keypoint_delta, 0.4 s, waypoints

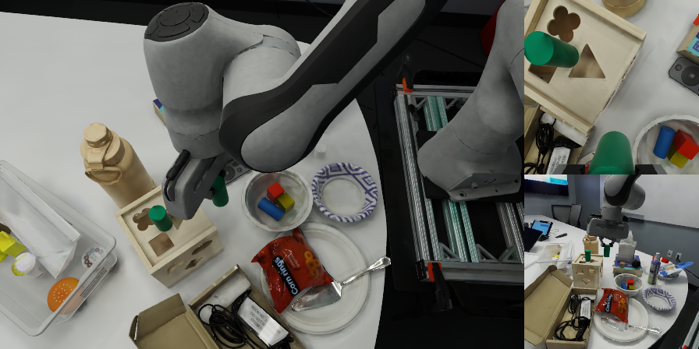R -75 537 260, 4 98 -18, 37 15 92, 29. Camera 777, 1 89 45, 100 -1 0

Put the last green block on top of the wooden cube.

R457480472515506520500498513
